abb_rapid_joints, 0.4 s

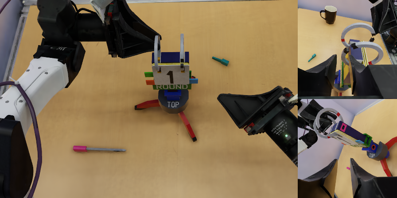R joints 28 60 28 34 -9 56, 295 -80 248, 79 61 1, 36 -45 -82, 25. L joints -9 109 81 35 81 -20, 412 69 277, 0 -100 1, -97 0 23, 25. Camera 2 -2 854, 43 12 -90, 6 -99 -10
T_ROB_R: MoveAbsJ [28.5,60.5,28.1,34.2,-8.7,55.8], vmax, fine, tool0;
T_ROB_R: g_MoveTo 25.3;
T_ROB_L: MoveAbsJ [-9.3,108.9,80.7,34.7,81.2,-20.3], vmax, fine, tool0;
T_ROB_L: g_MoveTo 24.8;

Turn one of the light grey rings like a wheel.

T_ROB_R: g_MoveTo 25.1;
T_ROB_L: MoveAbsJ [-5.5,110.5,81.9,40.3,85.8,-14.8], vmax, fine, tool0;
T_ROB_L: g_MoveTo 30.3;
